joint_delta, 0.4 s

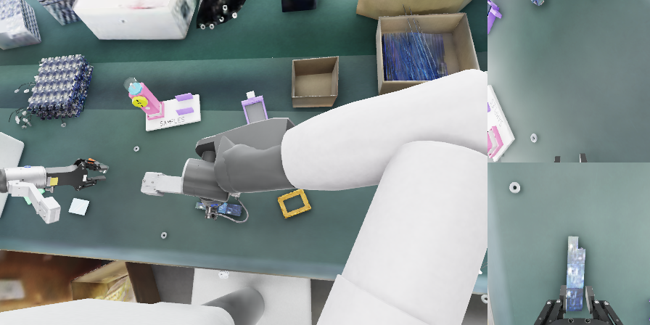R joints 94 25 -122 -114 93 47 -11, 282 0 64, 3 20 -98, 99 -15 0, 24. L joints -27 83 62 -86 17 -39 -20, 366 357 45, 33 -52 -79, -70 43 -57, 25. Camera 152 -204 737, 33 19 -92, 6 -98 -18

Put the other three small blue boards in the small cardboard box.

R502499498500502498500500 L498543496495551512494501
